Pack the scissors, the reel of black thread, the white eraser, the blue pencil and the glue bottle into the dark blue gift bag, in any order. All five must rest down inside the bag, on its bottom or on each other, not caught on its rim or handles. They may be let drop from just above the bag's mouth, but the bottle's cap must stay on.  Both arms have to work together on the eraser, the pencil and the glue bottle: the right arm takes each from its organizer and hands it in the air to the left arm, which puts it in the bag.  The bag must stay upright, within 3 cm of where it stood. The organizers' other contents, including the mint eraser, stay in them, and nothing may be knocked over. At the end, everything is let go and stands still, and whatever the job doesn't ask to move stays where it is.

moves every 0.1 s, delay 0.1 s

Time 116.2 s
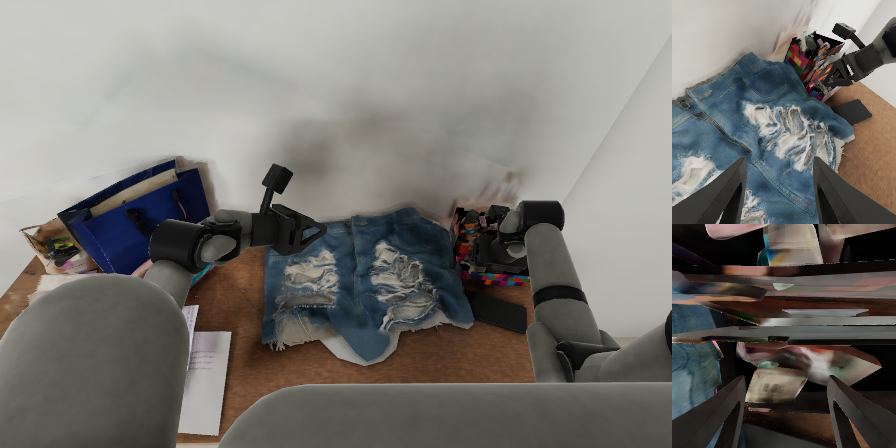C545 R590659374494593535599510489052e573594282 L494611360578542546560469426041e440598253

R495501501497499501500
R496504500497500501500
R497503500
R498502502
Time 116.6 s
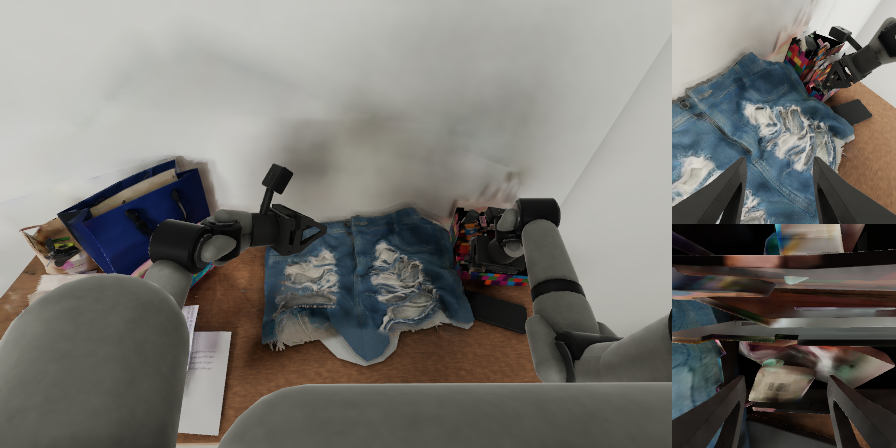C545 R588661373492595531599512489052e573592284 L494611360578542546560469426041e440598253

R500503502
R500502501
R500503501
R500505501
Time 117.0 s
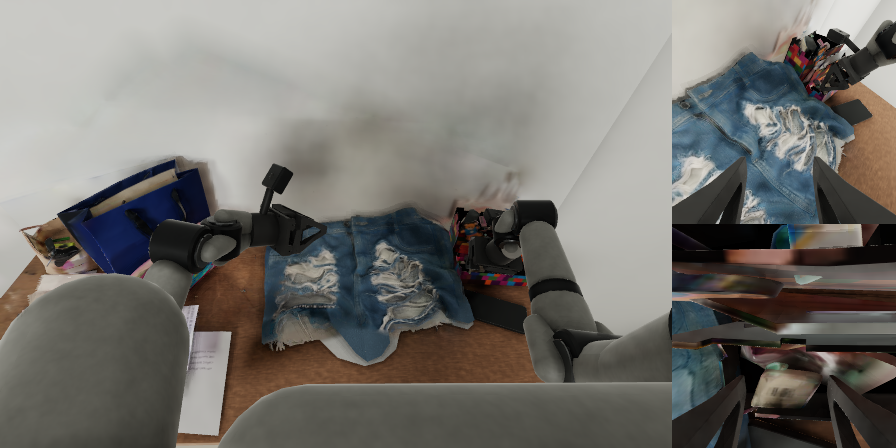C545 R588662374492595532599512489052e572592285 L494611360578542546560469426041e440598253

R500505500
R500503499
hold
hold
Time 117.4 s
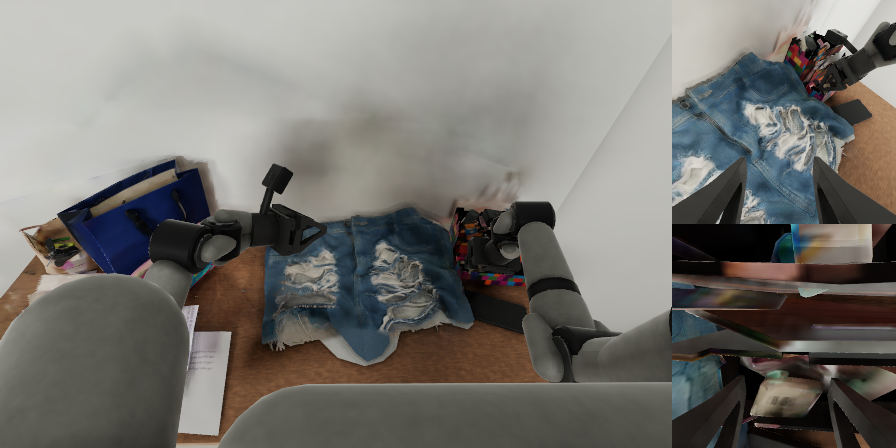C545 R588663374492594532599512489052e572592285 L494611360578542546560469426041e440598253

hold
hold
hold
hold
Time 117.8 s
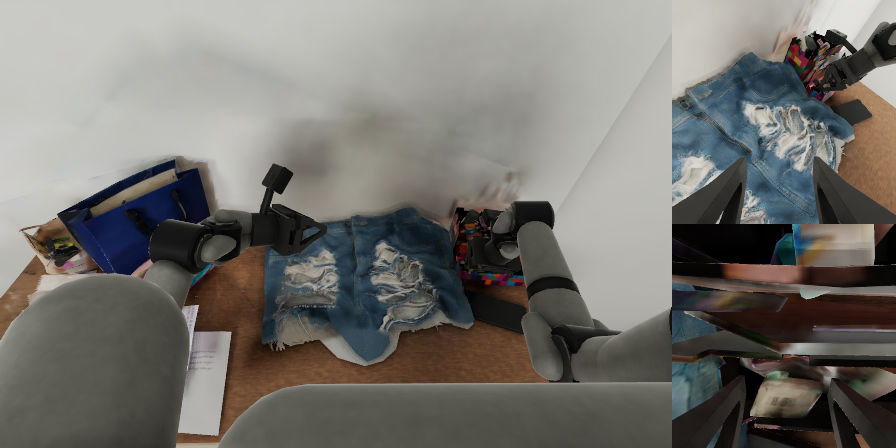C545 R588663374493595532599511489052e572591286 L494611360578542546560469426041e440598253

R500499499500500500495
R500499499500500500495
R500499500500500500495
R500499500500500500495
R500498500500500500495
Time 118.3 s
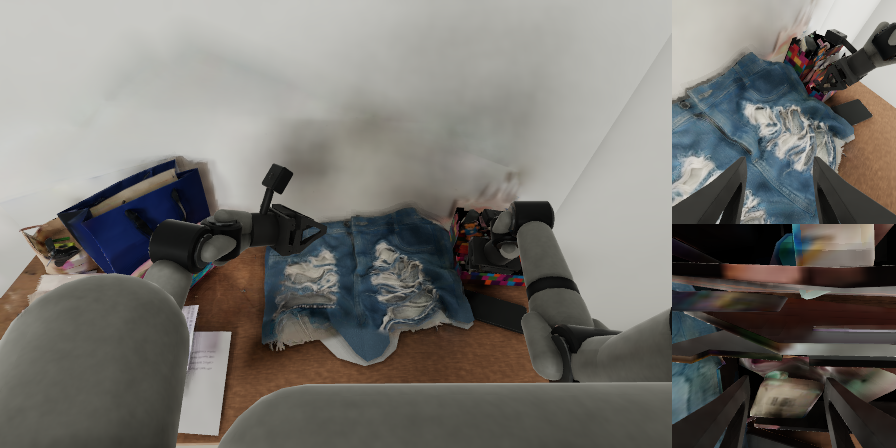C545 R588663374493595532599511489045e572591286 L494611360578542546560469426041e440598253

R500498500500500500495
R500499500500500500495
R500499500500500500495
R500499500500500500495
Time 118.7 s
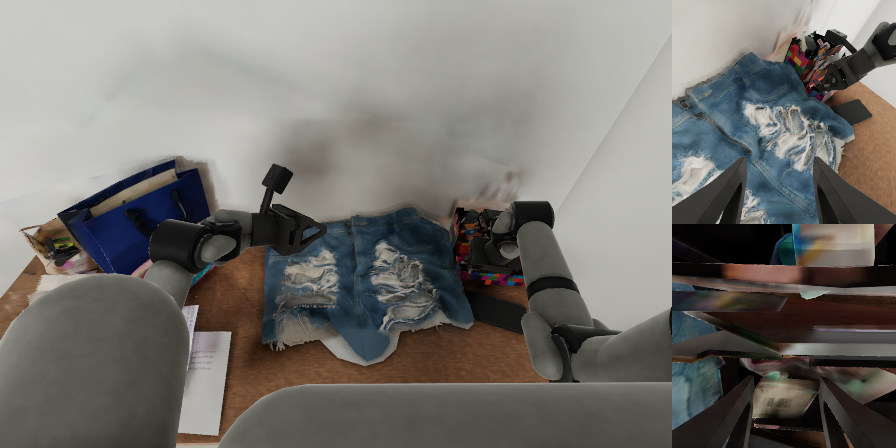C545 R588663374493595532599511489040e572591286 L494611360578542546560469426041e440598253

R500499500500500500508
hold
hold
hold
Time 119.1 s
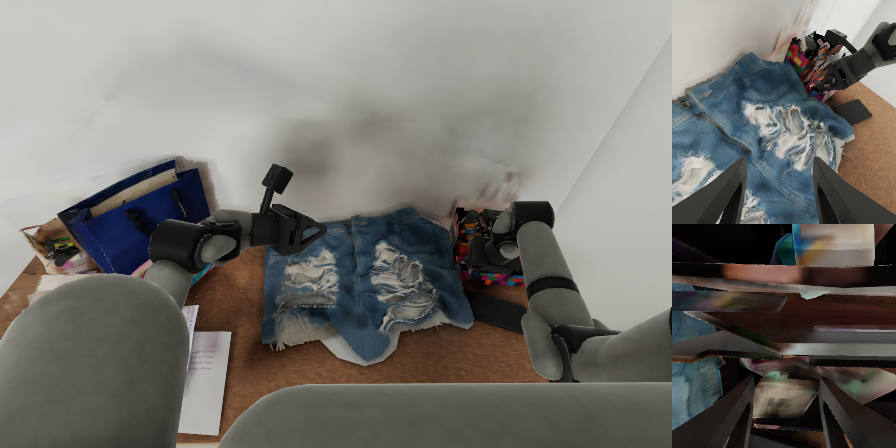C545 R588663374493595532599511489040e571591286 L494611360578542546560469426041e440598253

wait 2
R500499501500505500500
R501498501500509500500
R499497502500512500500
R497499502500513501500
R496499503500514501500
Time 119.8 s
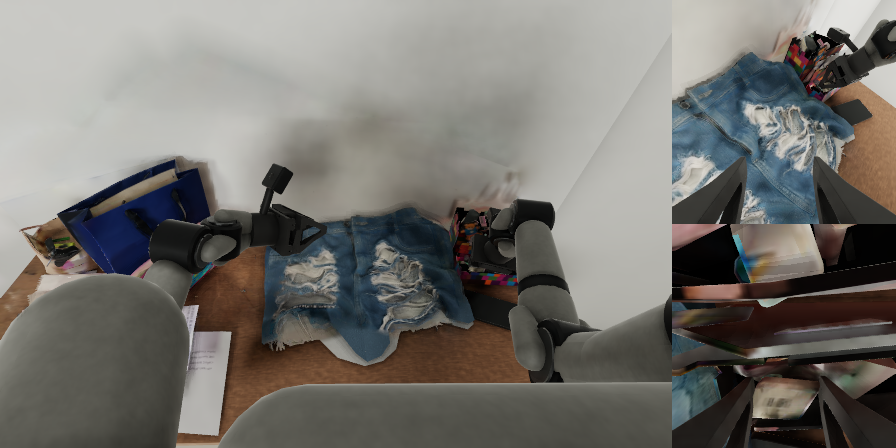C545 R589662375498595533596511473040e565591288 L494611360578542546560469426041e440598253

R496500504500514500500
R495500503500512500500
R495500503500510501500
R496500503500505501500
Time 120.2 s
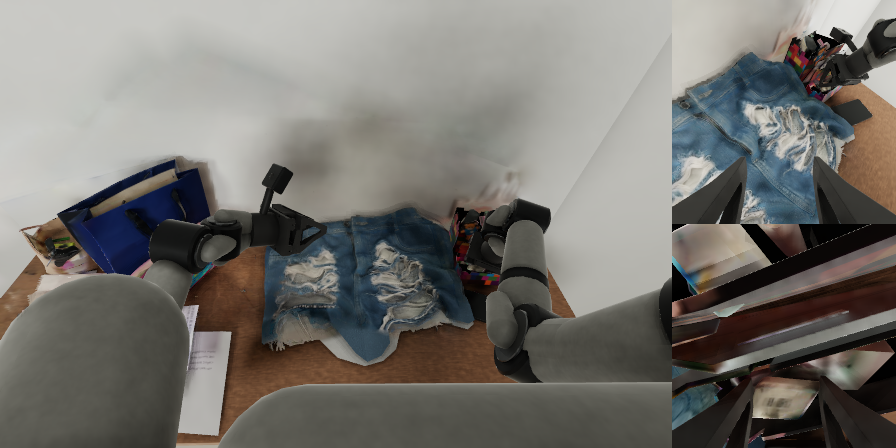C545 R589662375504595532589511456040e559590291 L494611360578542546560469426041e440598253

R495500502
R498499502
R498499502
R498499501
R498500501
R499499501
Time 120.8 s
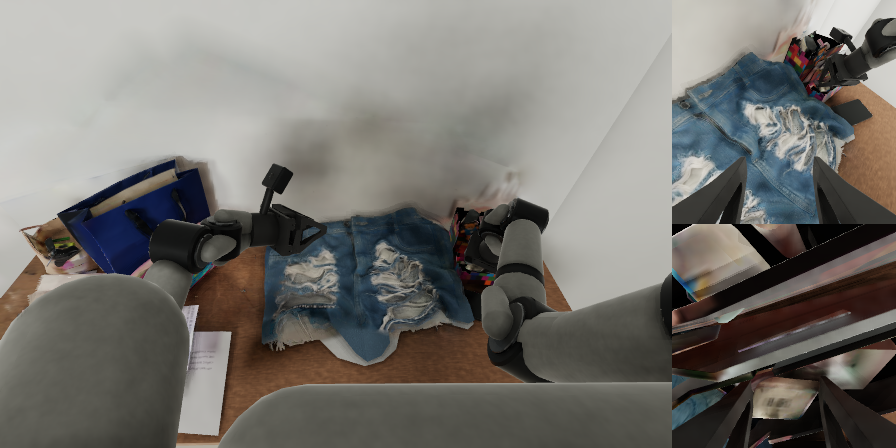C545 R588662376504595532589512455040e557589292 L494611360578542546560469426041e440598253

hold
hold
hold
R499499500501496500516
R498499500502491499516
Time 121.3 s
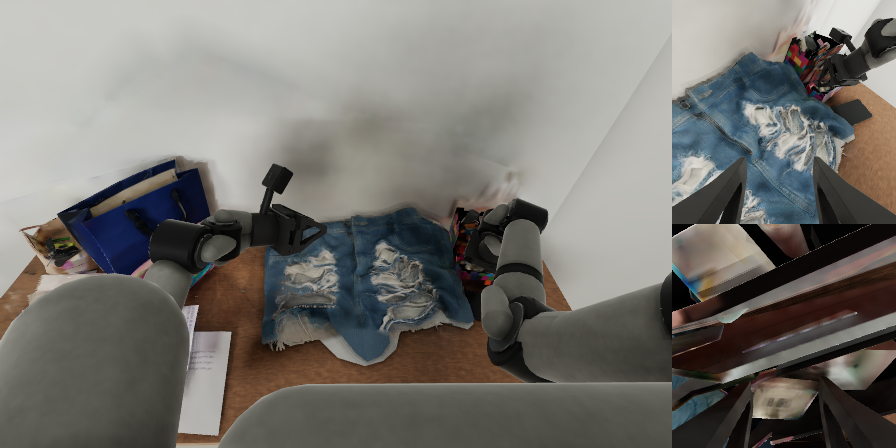C545 R588662376504595533589512456043e558589291 L494611360578542546560469426041e440598253

R501500498502487498510
R507501494502487498500
R507501493502486498500
R505501493502486498500
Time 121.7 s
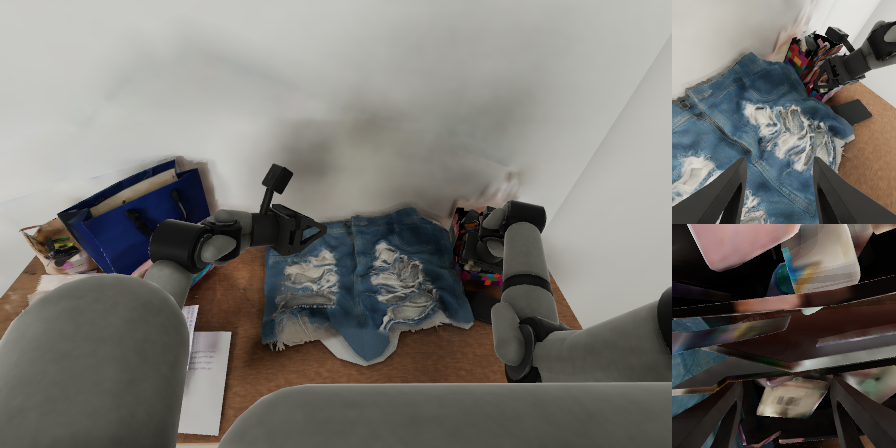C545 R586662376498593537596512476055e564593286 L494611360578542546560469426041e440598253

R504500495502488498500
R504500496502489498500
R504499497501494499500
R504498499
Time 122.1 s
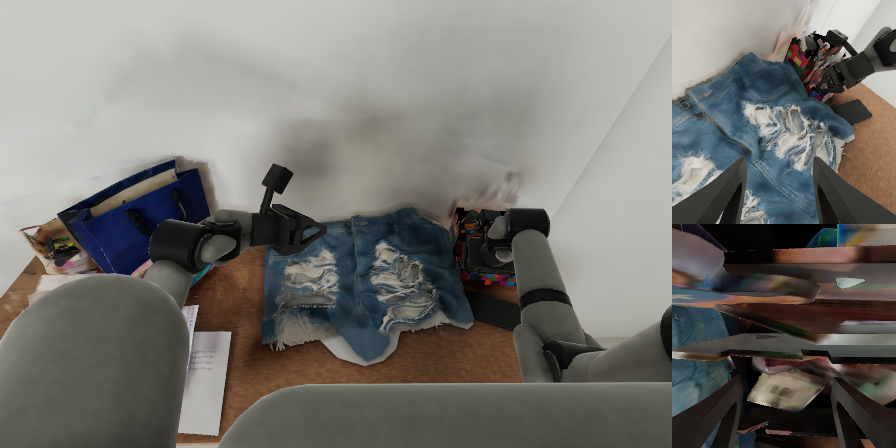C545 R586663375495593538599510491055e570595282 L494611360578542546560469426041e440598253

R502498500
R502498500
R501498500
R501498500
R502498500
hold
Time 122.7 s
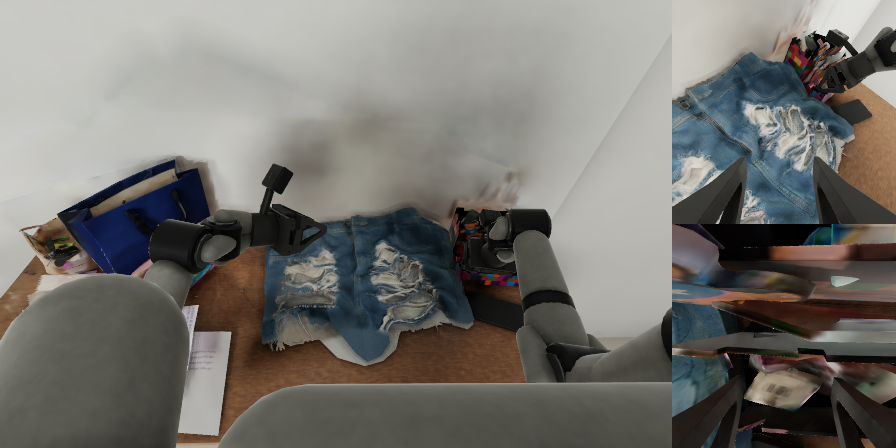C545 R586663375494592538599510491055e570595282 L494611360578542546560469426041e440598253

hold
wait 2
R499500500502497500500
R497500500503495500500
R499501500504494500500
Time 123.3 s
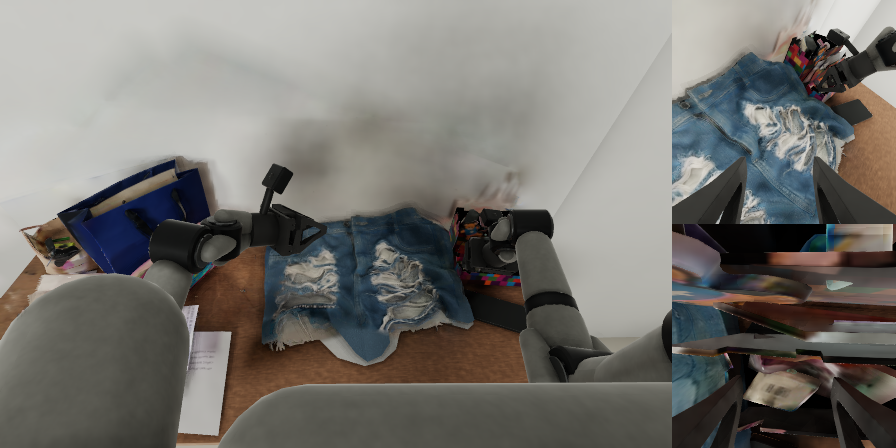C545 R587662375493592539599510493055e572595280 L494611360578542546560469426041e440598253

R499500501505493500500
R501500500505492499500
R501500500505493499500
R501501499503496500500
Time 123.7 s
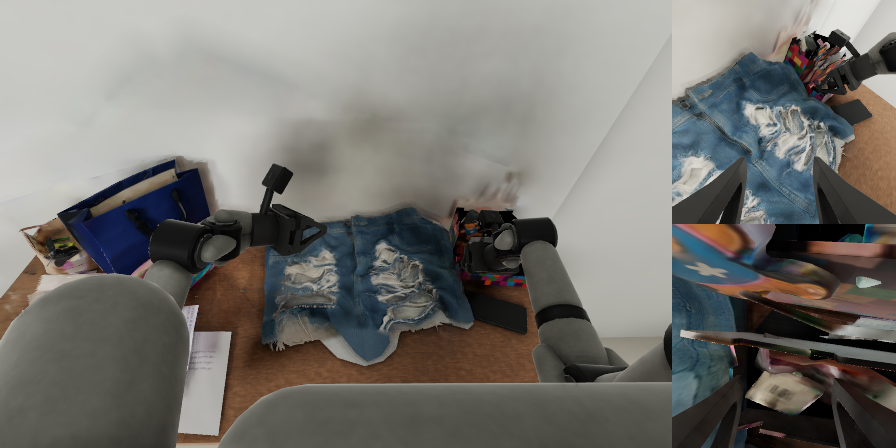C545 R586662375489588546599510505055e575597276 L494611360578542546560469426041e440598253

hold
hold
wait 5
R500499500500500500495
R501499500500500500495
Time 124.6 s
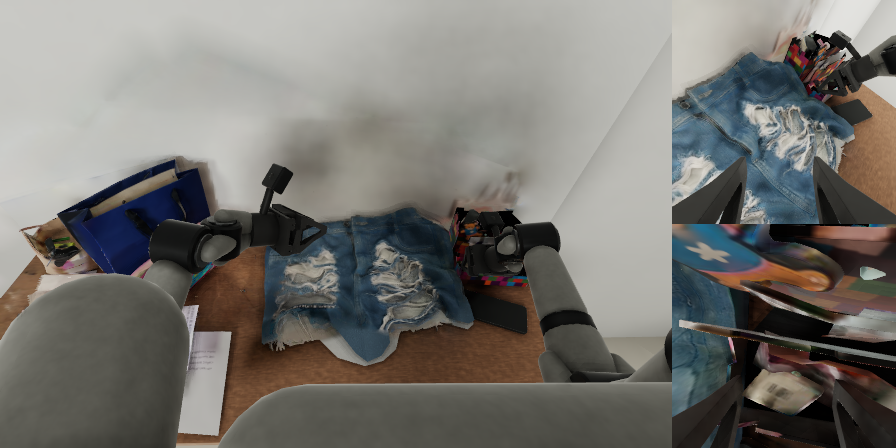C545 R586663375488588546599510507054e576597275 L494611360578542546560469426041e440598253

R501499500500500499494
R500499500500500500494
R501499500500500500494
R501499500500500500494
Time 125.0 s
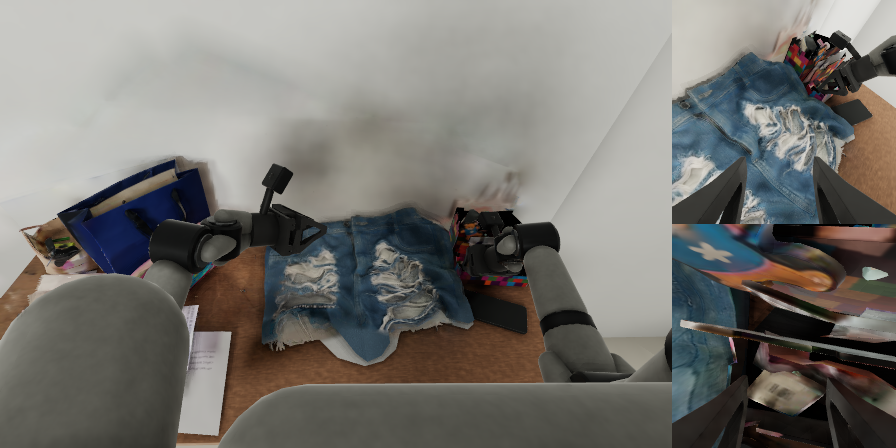C545 R586663375488588546599510507048e576597275 L494611360578542546560469426041e440598253

R501499500500500500495
R500499500500500500495
R500499500500500500507
hold
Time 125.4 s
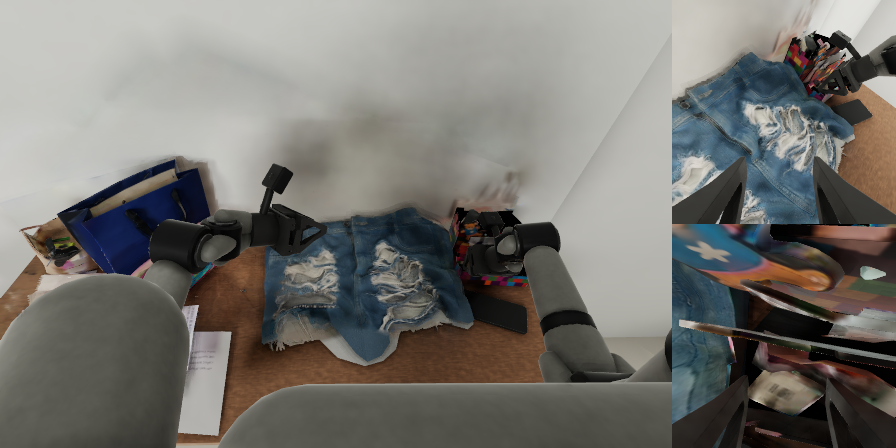C545 R586663375488588546599510507047e576597275 L494611360578542546560469426041e440598253

hold
hold
R500489500500502499500
R500480500500503498500
R499468495502506495500
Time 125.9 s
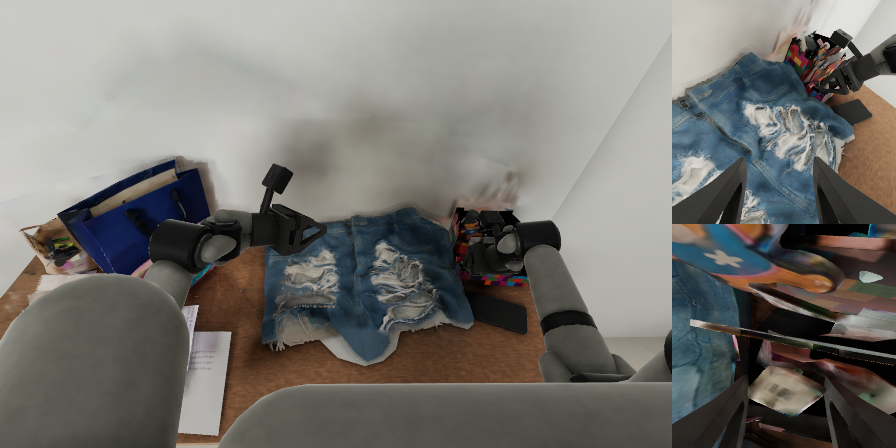C545 R586659375490588546599509506047e575598274 L494611360578542546560469426041e440598253

R496462489502510493500
R494471486501510494500
R495479488501508495500
R499490492500505497500
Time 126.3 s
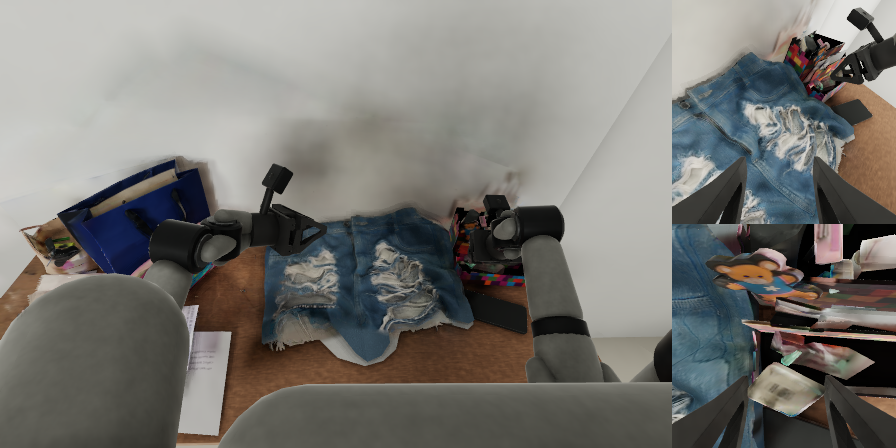C545 R585647372502587550600501495047e571601271 L494611360578542546560469426041e440598253

R499498496
R501500498
R501501498
hold
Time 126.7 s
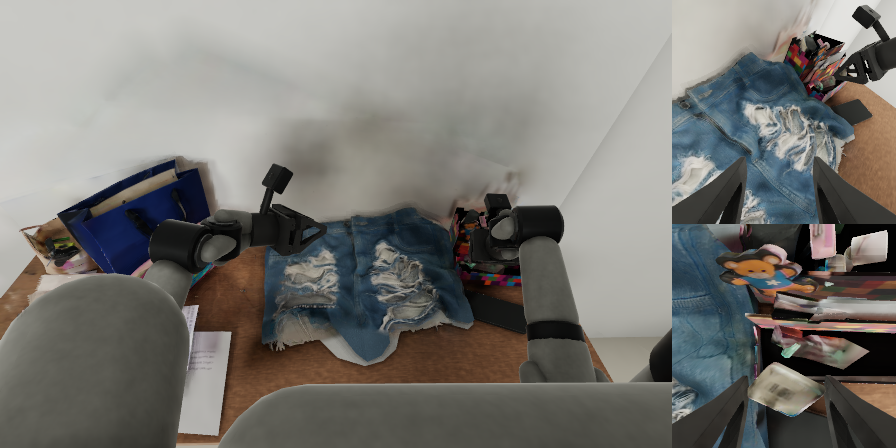C545 R584645371504586550600500493047e569602269 L494611360578542546560469426041e440598253

hold
hold
hold
hold
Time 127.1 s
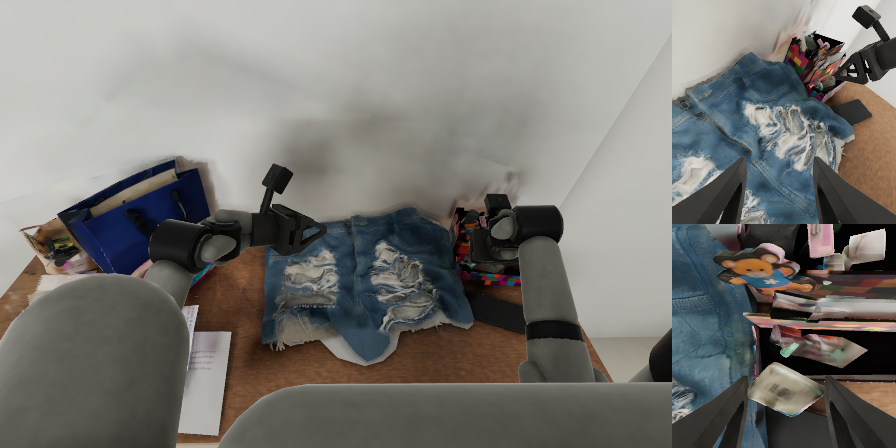C545 R584645371504586550600499492047e569603269 L494611360578542546560469426041e440598253

R495493499503496499500
R489488498506493498500
R480479495510486496500
R472474494514481495500
R468473493516478494500
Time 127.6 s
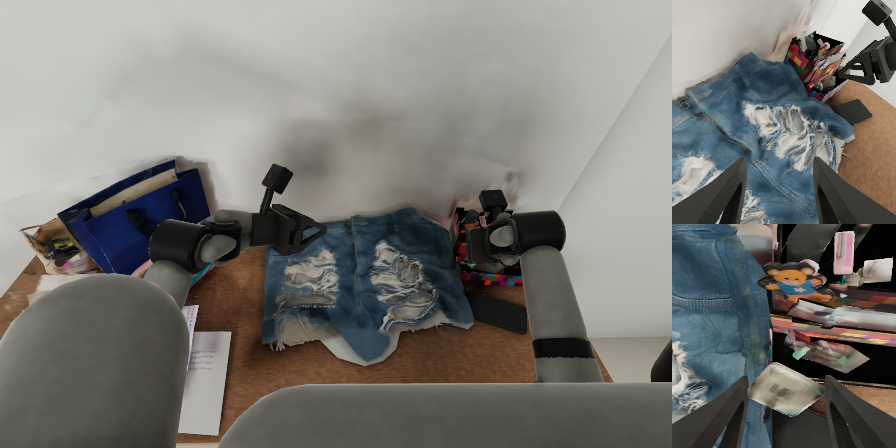C545 R579638370502580560600495505047e572604262 L494611360578542546560469426041e440598253

R465476491516477493500
R461480492517477493500
R460483494517477492500
R458489495516477492500 Le494495500
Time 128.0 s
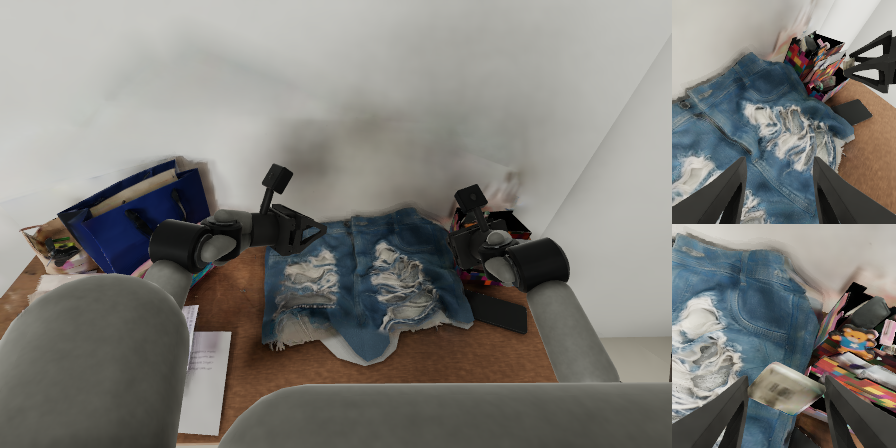C545 R564628368487563577593480532047e582604250 L494611360578542546560469426041e440598253

R456491497517476492500 Le494495501
R455492497517477492500e524486497
R456495496516477492500e522485504
R459494498517477491500
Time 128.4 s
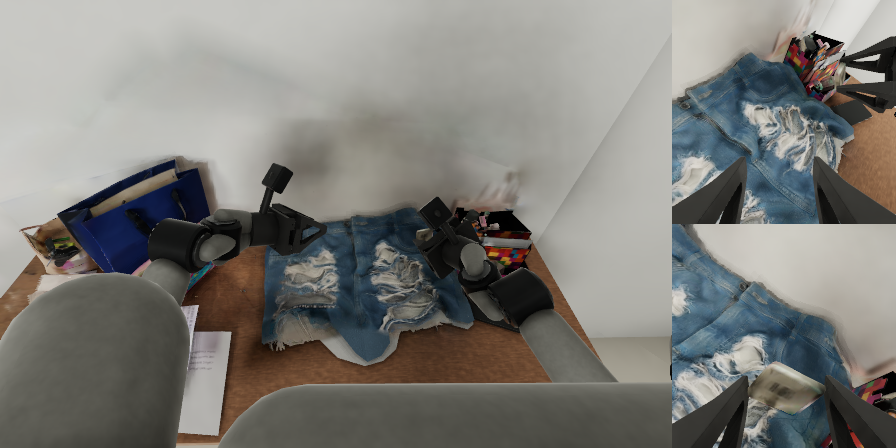C545 R544625366465545582575461553047e590600246 L494611360578542546560469426041e439597253

R459487502518478492500
R458488502518478492500
R455489500518477492500
R458488501518478492500
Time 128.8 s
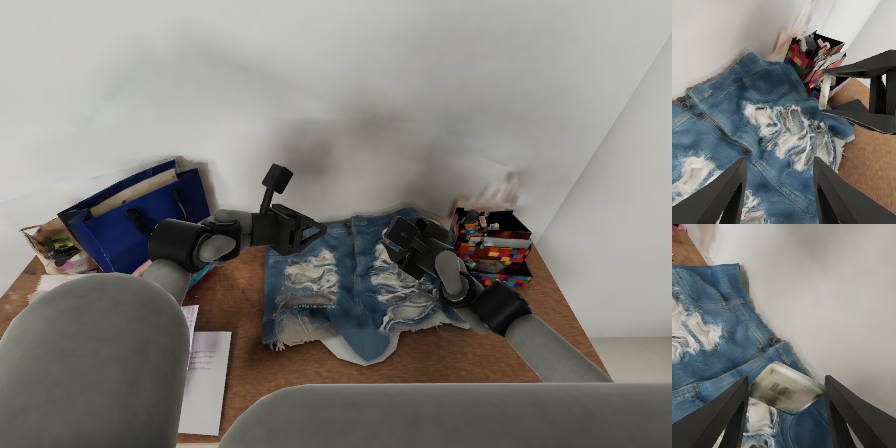C545 R526622366444529577551439561047e593597251 L494611360578542546560469426041e439597253

R456486501518478493500 Le494495501
R458486501517479493500 Le493494501
R461487502516480494500
R471489502512485495500 L507502504
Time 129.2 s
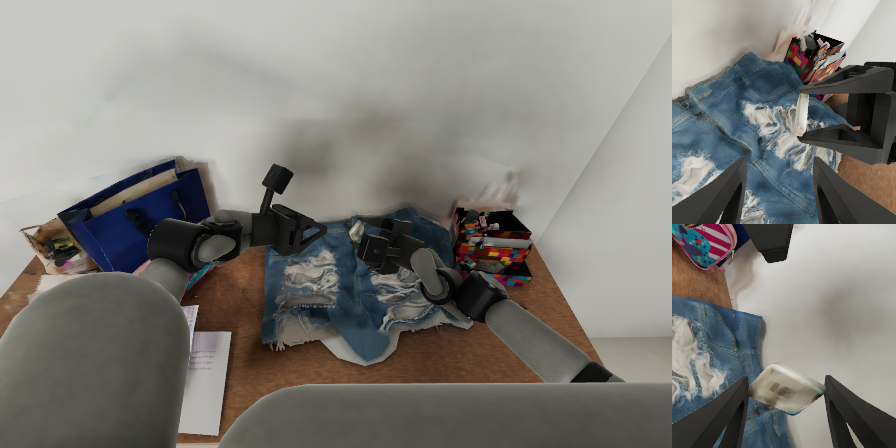C545 R509619365424519563525420555047e591595261 L494611360578542546560469426041e438596254

R479490502508490497500 L514505508
R489493500504494499500 L518507511
R497497501 L517506513
L516505512
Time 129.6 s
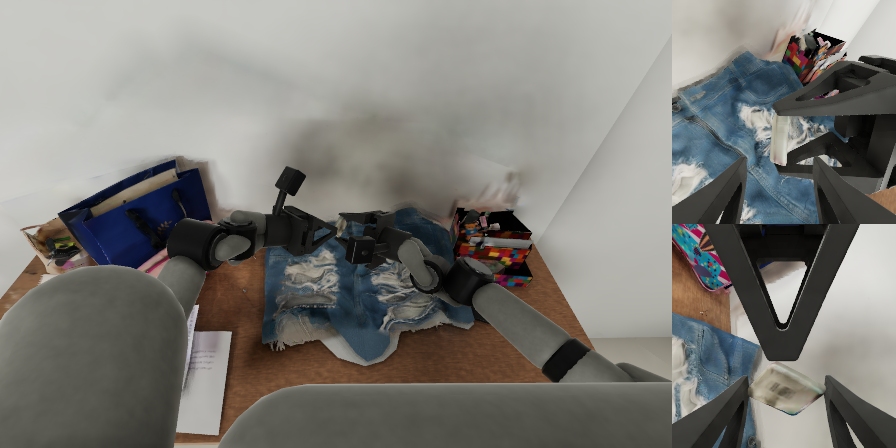C545 R502616366418516555516415550047e589594267 L500615362579542545559468426041e440596257

L515504511
R499498500 L508501507
R499498500 L502499503
R499498500 L498498502
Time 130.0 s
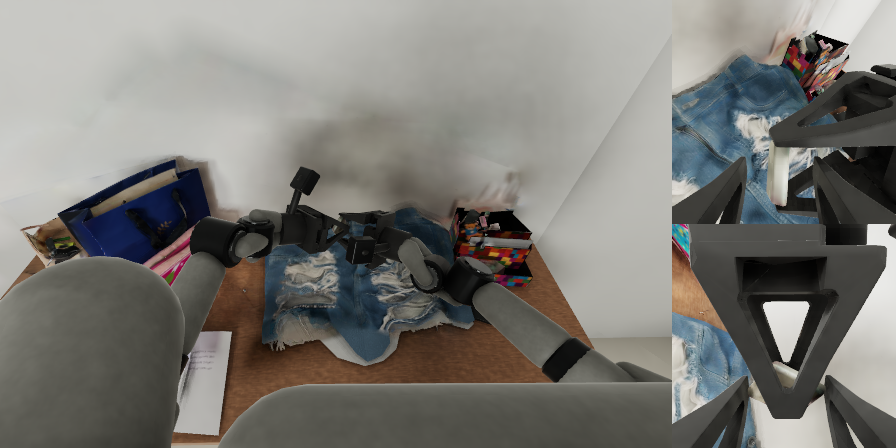C545 R503616366418517555516415550047e589594267 L505617365579542545559468426041e443597260

L498498502
L498499502
L499499501
hold
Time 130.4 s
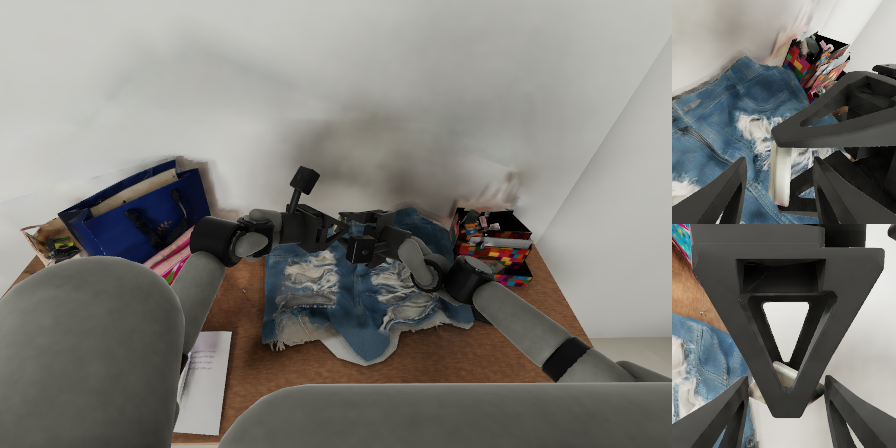C545 R502616366418516555516414549047e589594267 L505617366579542546560468426041e443597260

hold
hold
L500499500501500500460
L500499500500500500460
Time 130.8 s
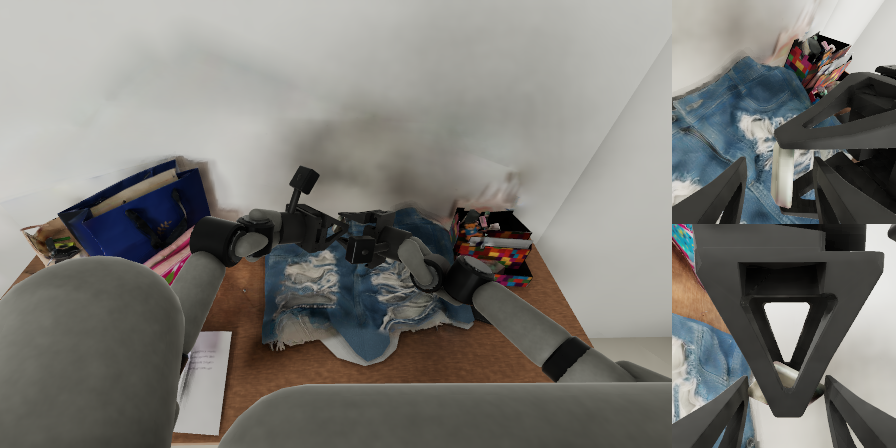C545 R502616366418516554516415549047e589594267 L504616366578541547560469426026e443597260

L500500499500500500474
L501499499500500500485
L500500499500500500485
L500500499500500500485
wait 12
R500499500500500500520
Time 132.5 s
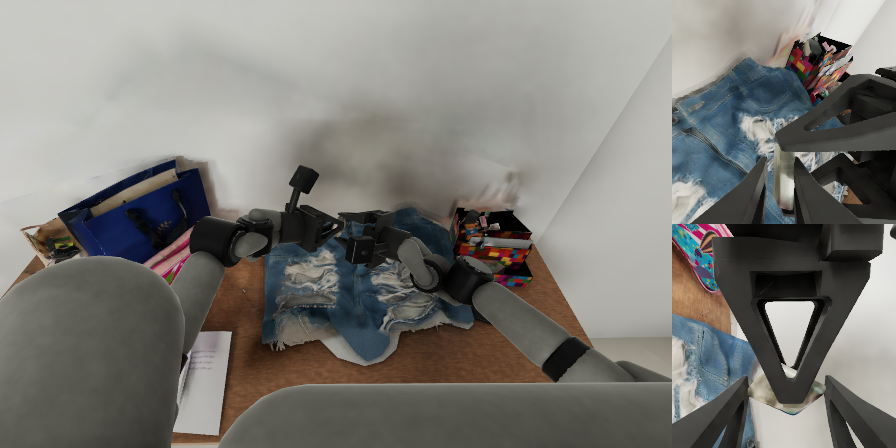C545 R502616366418516554516415550047e589594267 L504617366578541547560469426016e443597260

R500499500500500500520
R500499500500500500512 L500498500
R500499500
R508497495 L492495496
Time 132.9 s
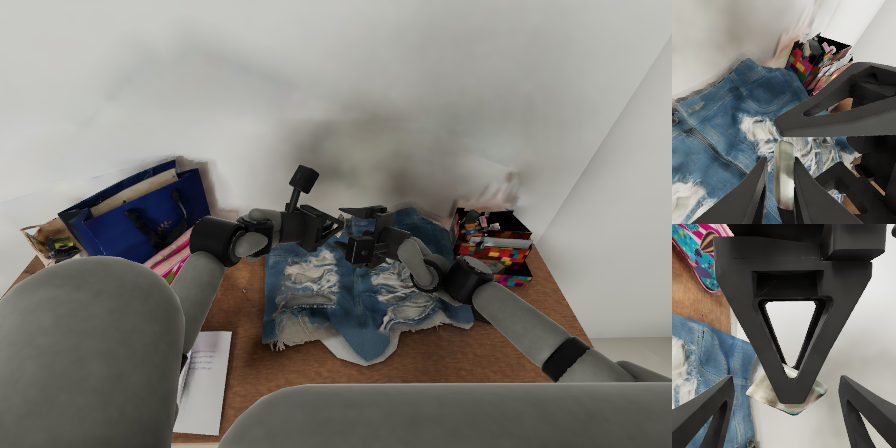C545 R502616366418516554516415550066e589594267 L504616366578541547560470426015e442597260

R516496490 L484491491
R524497484 L469487489
R529502481 L463486486500500501490
R529501479 L452483495502499504490
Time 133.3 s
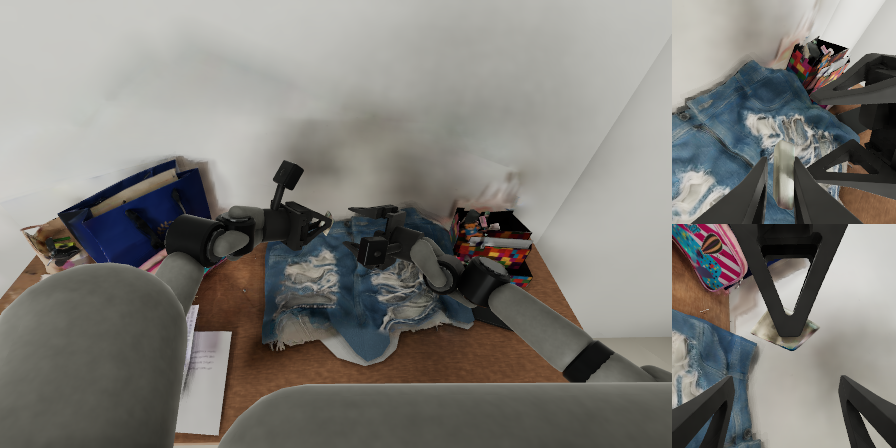C545 R508613362417516554515414549066e594592264 L496611364578541548561471426015e438595257

R528499479 L449483502503499505490
R524499481 L444481508505498506490
R520500483 L444479510505498505490
R511500489 L443482510504497505490
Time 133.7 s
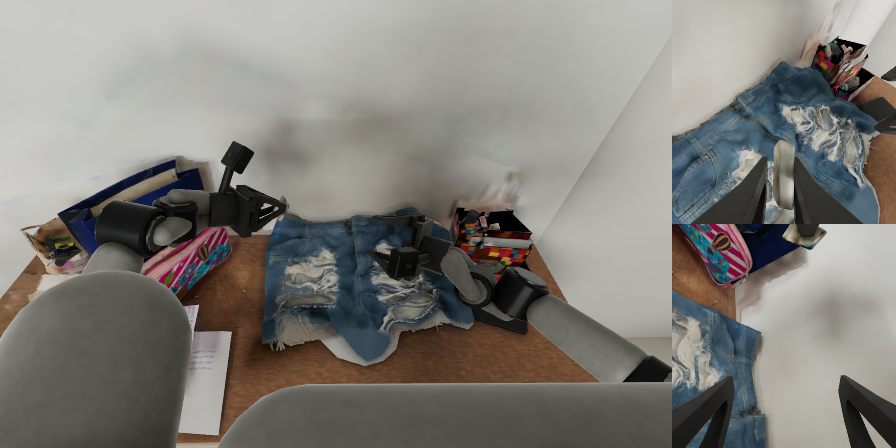C545 R519612355418516554515414549066e603587258 L471601366573543553565481426015e430589253

R504501495 L443482510505497505490
R500500497 L443480511505498505490
R500499498 L442480511505497506490
R500499498 L441480514505496506490
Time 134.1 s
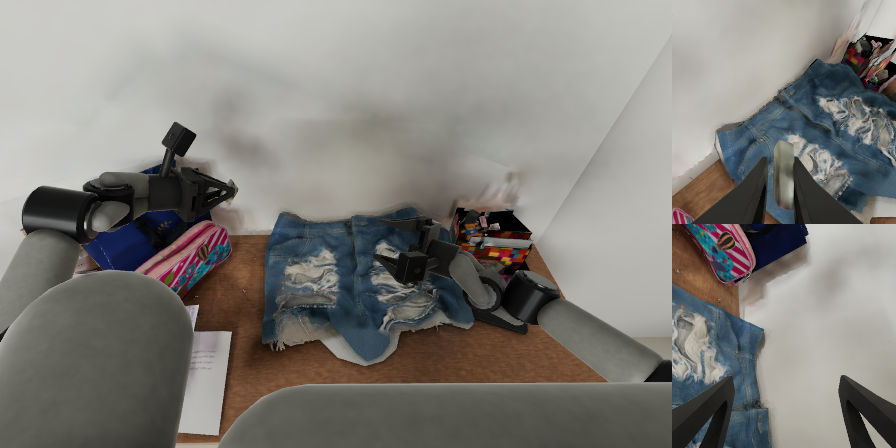C545 R520613354418517554515414549066e605586256 L451595369568544559569490428015e425584253

R500499498 L441481516504496506490
L440491519501495506490
L440494523499494506490
L443502526496493506490
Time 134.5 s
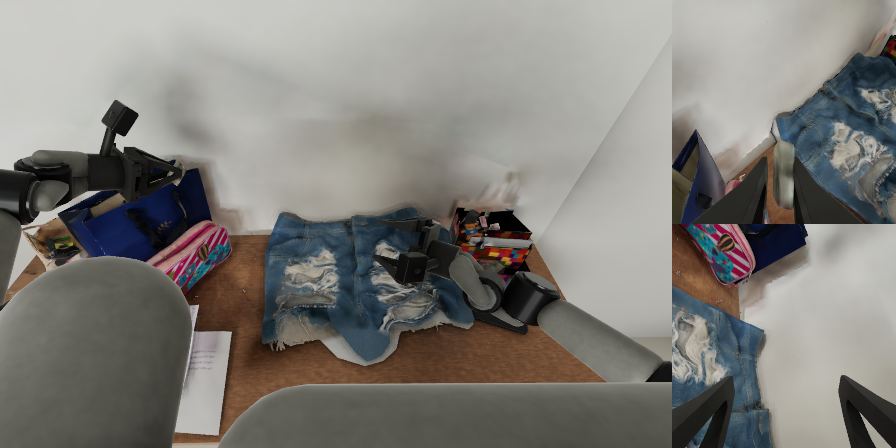C545 R520613353417517554515415550066e605586256 L426590376560547565574498433015e420576258

L444505527495493505490
L451505524496494504490
L459503522498494504490
L480507514499497502490
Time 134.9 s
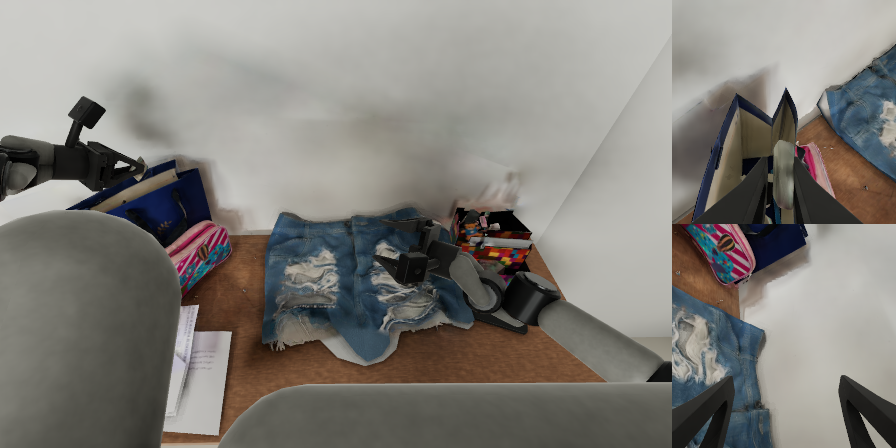C545 R520613353417517554515415550066e605586256 L404595386549556567581500441015e419566270

L495513506
L501510501
L501508498
L501502499
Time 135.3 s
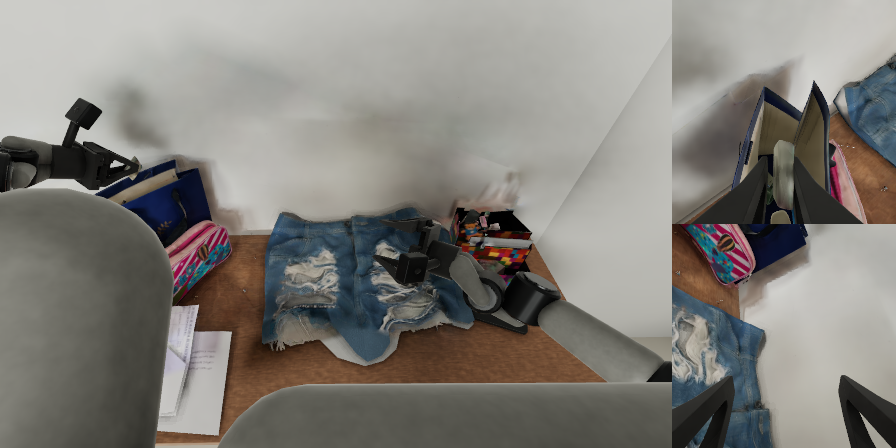C545 R520613353417517554515415550066e605586256 L400597389547556568582501443015e421564275

hold
hold
L501502499
L500502499
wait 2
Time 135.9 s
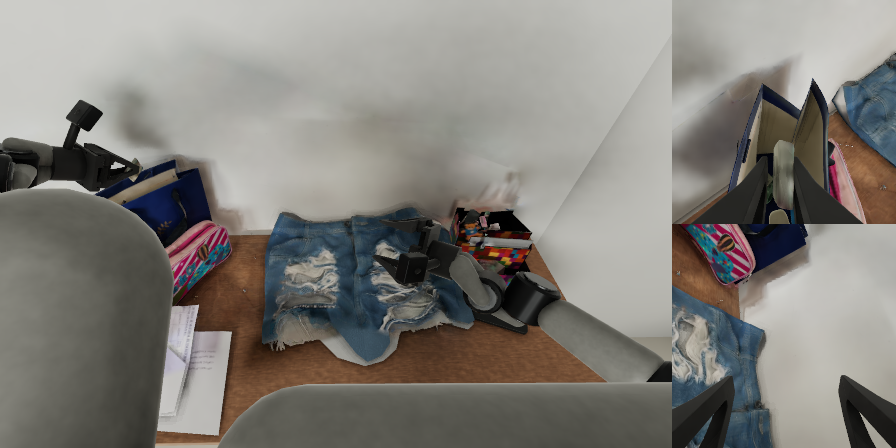C545 R520613353417517554515415550066e605586256 L401598388547556568582500442015e421564275

hold
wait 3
L500499500500500500540
L500499500500500500540
L500499500500500500540
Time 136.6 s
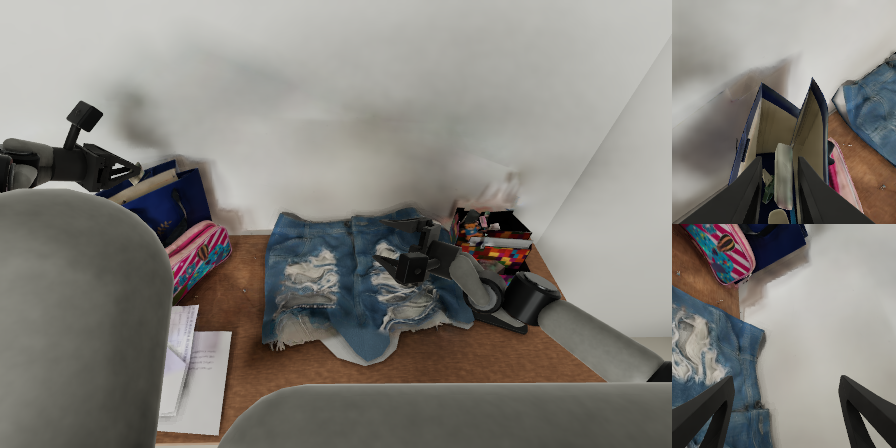C545 R520613353417517554515415550066e605586256 L401598388548556568582500442032e421564275

L500499500500500500525
L494495494499497501511
L488491489497494502500
L480486485496491503500
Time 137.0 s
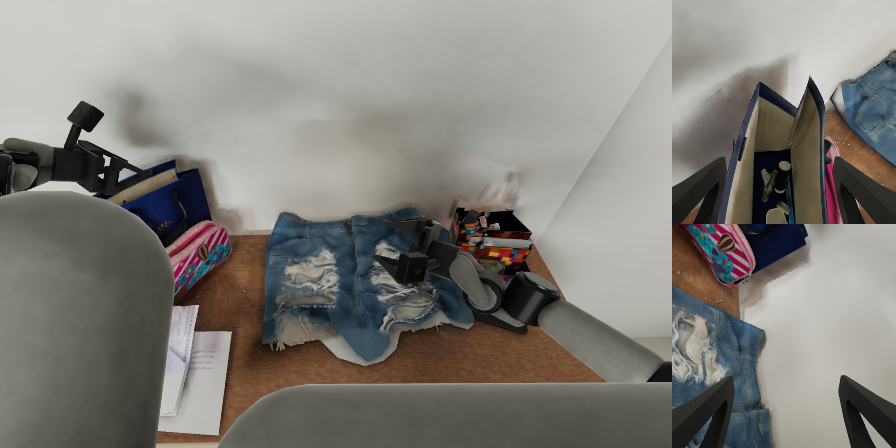C545 R520612353417517554515415550066e605586256 L400598387546558567583499444066e420564274

L477483483496490504500
L481485484497491504500
L485490486497492503500
L492496492498496501500
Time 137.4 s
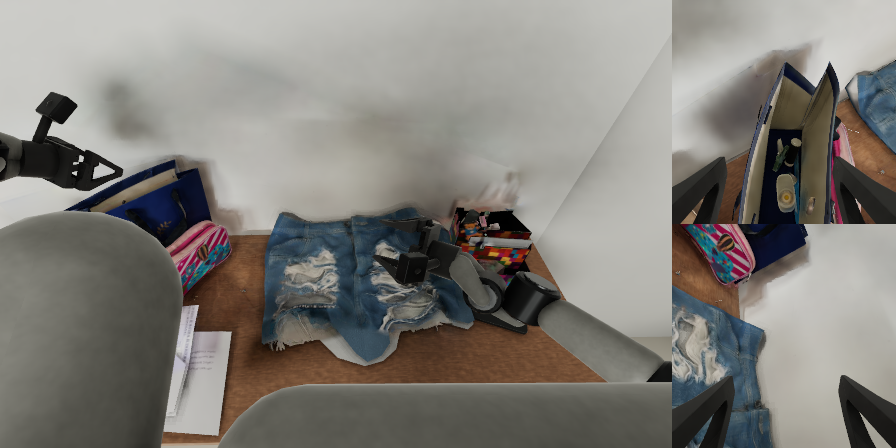C545 R520612353417517554515415550066e605586256 L393592381535563569589501454066e416563268

L497498497
L499497500
L499497500
L499496500
L499496500
L499497500
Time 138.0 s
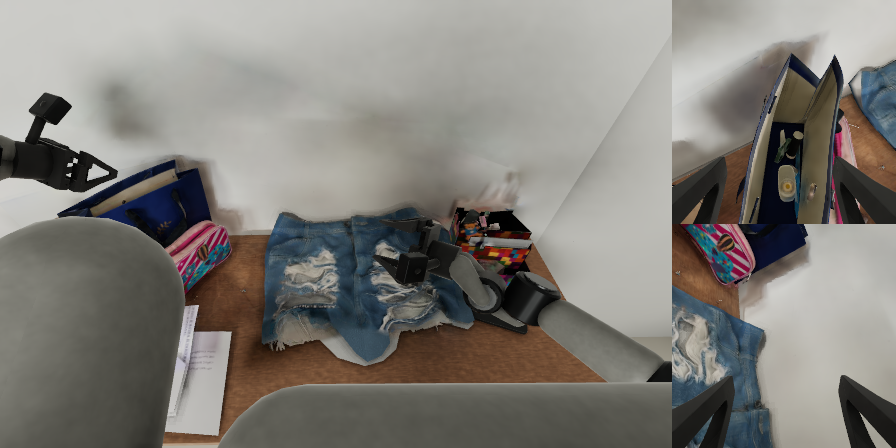C545 R520612353417517554515415550066e605586256 L391592379533564569590500456066e416563266

L500498500
L500498500
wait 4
R502499502500501500500e500500500
R506499509500504500500e499500500
R512498519499508500500e498501501
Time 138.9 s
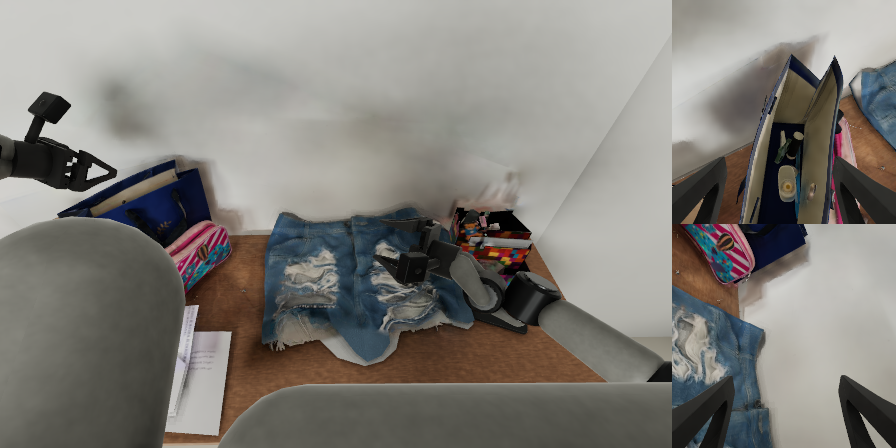C545 R521612354418517555516415549066e605586256 L391592379533564569590501456066e416563266

R519498528497512500500e497502502
R525495535497515500500e495503504
R532495540496518500500e494504504
R539496543494520501500e493505505
